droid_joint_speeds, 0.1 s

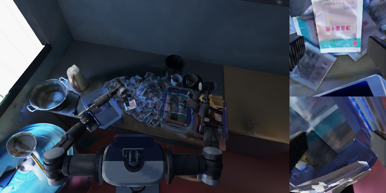R joints -52 68 94 -103 26 145 50, 452 -419 205, -7 2 -100, -73 -69 3, 74. L joints -139 -98 146 -63 -37 88 23, 602 90 92, 8 -15 -98, -97 -24 -5, 72. Camera -128 -27 1410, 51 -3 -86, -1 -100 2

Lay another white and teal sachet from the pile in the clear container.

[0.00, 0.00, 0.00, 0.00, 0.00, 0.00, 0.00, 0.01, 0.04, -0.05, 0.03, 0.14, 0.05, -0.13, 0.03, 0.00]
